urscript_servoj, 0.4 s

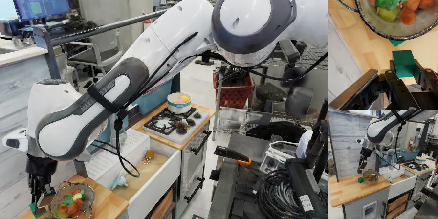R joints -7 73 30 -67 -19 144 -51, 754 233 105, 13 30 -94, -92 40 0, 29. Camera 279 464 635, 36 -79 -50, -91 -42 0
servoj([-0.1142, 1.2769, 0.5221, -1.1672, -0.3344, 2.5204, -0.8866])
rq_move(172)

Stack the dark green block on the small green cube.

servoj([-0.1317, 1.3359, 0.5323, -1.1563, -0.3225, 2.5795, -0.9275])
rq_move(255)
